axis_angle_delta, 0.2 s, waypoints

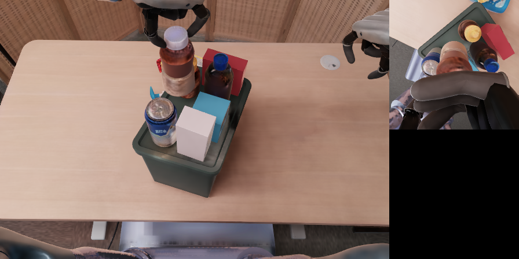R 400 -326 410, -19 7 -98, 86 49 -13, 41, tips -28 92 114, -46 129 133, -46 75 91, -54 66 71, -70 67 55. L 377 39 499, -9 -6 -99, 50 -87 1, 40, tips -4 91 121, 12 128 140, 18 75 88, 38 80 89, 57 85 83. Camera -1 -4 860, 48 1 -87, 3 -100 0

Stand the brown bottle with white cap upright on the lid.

right position: 0.0 0.0 0.0; rotation: -0.86 0.42 0.30 0.1; gripper: 4.4; thumb: 0.0 0.0 0.0; index: 0.0 -0.1 0.0
left position: -0.1 0.1 -0.8; rotation: 0.17 0.98 0.05 0.3; gripper: 0.0; thumb: 0.0 0.0 0.0; index: 0.0 0.0 0.0; ring: 0.0 0.0 0.0; little: 0.0 0.0 0.0
